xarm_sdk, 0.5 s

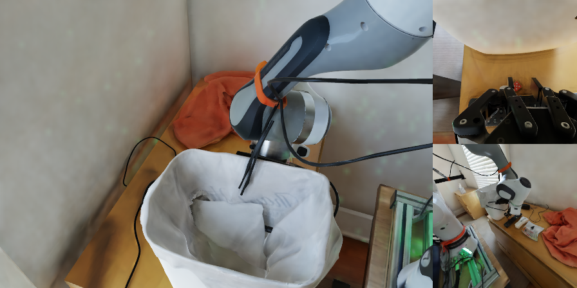R 392 11 49, -3 51 -86, 100 6 0, 35. Camera 289 441 744, 29 -64 -71, -91 -41 0
arm.set_servo_cartesian([391.9, 10.8, 49.0, 179.8, -31.0, 93.5])
arm.set_gripper_position(333)

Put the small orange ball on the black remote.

arm.set_servo_cartesian([390.3, 12.7, 31.6, 179.9, -31.0, 93.4])
arm.set_gripper_position(339)
